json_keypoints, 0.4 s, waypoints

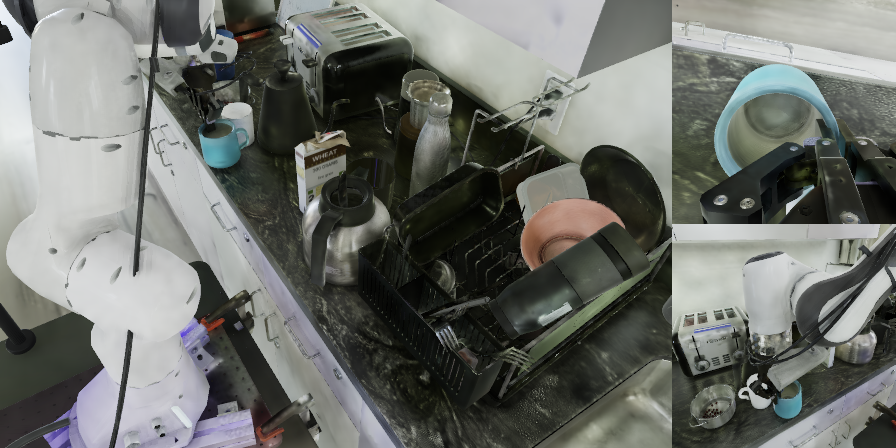R 312 504 81, 0 -1 -100, -16 99 -1, 8. Camera 21 -498 775, 38 59 -71, 85 -53 0
{"arm": {"points": [312.4, 505.3, 201.3, 314.4, 490.4, 81.5, 310.0, 518.0, 81.2]}}

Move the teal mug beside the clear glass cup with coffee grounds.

{"arm": {"points": [311.4, 502.4, 222.8, 313.2, 492.4, 102.8, 310.0, 512.3, 102.8]}}
